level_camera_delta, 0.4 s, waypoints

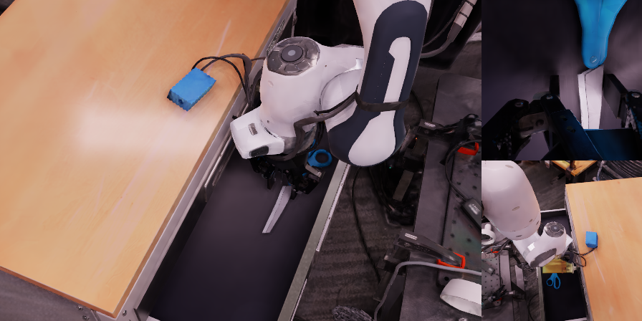R 76 907 557, 1 100 0, 88 -1 -47, 40. Camera 713, 0 83 56, 100 0 0

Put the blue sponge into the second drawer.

R501448501500500500499
